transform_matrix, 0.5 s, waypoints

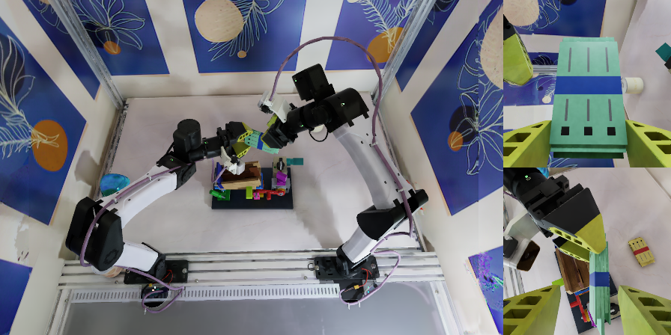R 296 -57 348, 25 66 -71, 92 -39 -4, 45. L 323 -3 285, 36 -92 -14, -11 11 -99, 56. Camera -169 -15 949, 51 1 -86, -2 -100 -2
right matrix: 0.306 0.919 0.249 0.296 0.637 -0.392 0.664 -0.057 0.708 -0.045 -0.705 0.348; gripper: 0.045
left matrix: -0.927 -0.106 0.360 0.323 -0.371 0.112 -0.922 -0.003 0.057 -0.988 -0.143 0.285; gripper: 0.056

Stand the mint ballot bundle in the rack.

right matrix: 0.306 0.919 0.249 0.294 0.638 -0.392 0.663 -0.057 0.707 -0.044 -0.706 0.348
left matrix: -0.926 -0.024 0.377 0.310 -0.378 0.085 -0.922 0.004 -0.009 -0.996 -0.088 0.299; gripper: 0.016
